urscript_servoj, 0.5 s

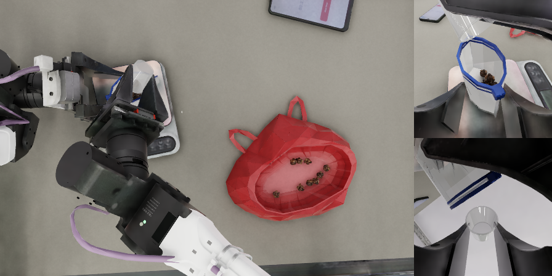R joints 57 119 84 -8 41 -109, 402 60 140, 83 11 -54, 25 81 54, 34. L joints -8 129 57 60 79 12, 396 86 57, 6 -100 -3, -100 -6 0, 49. Camera 302 0 706, 2 -9 -100, 2 -100 9
servoj([0.9916, 2.0825, 1.4686, -0.1415, 0.7090, -1.9078]) # right
rq_move(159) # right
servoj([-0.1311, 2.2429, 0.9872, 1.0538, 1.3794, 0.2088]) # left
rq_move(118) # left

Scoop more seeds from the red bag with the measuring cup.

servoj([1.0090, 2.0874, 1.4353, -0.0537, 0.7994, -1.9328]) # right
rq_move(187) # right
rq_move(130) # left
